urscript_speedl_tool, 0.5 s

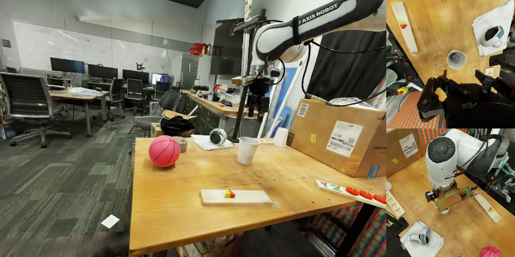R 283 125 653, 10 99 1, -6 0 100, 81. Camera 330, 4 29 96, 99 -13 0

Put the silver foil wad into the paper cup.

speedl(in_tool([0.001, 0.000, 0.000, 0.00, 0.00, 0.00]), a=5)
rq_move(1)
